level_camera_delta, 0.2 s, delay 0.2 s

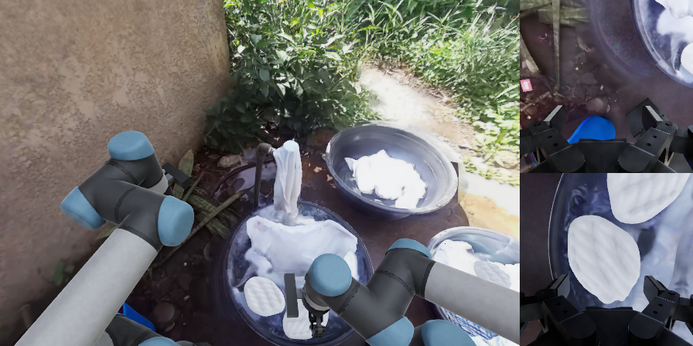R 118 765 166, 0 100 0, -1 0 100, 83. L -270 609 354, 0 100 -4, 79 -2 -61, 85. Camera 1026, -2 75 66, 100 3 0

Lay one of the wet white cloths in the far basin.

R494525495499500500465 L500500500
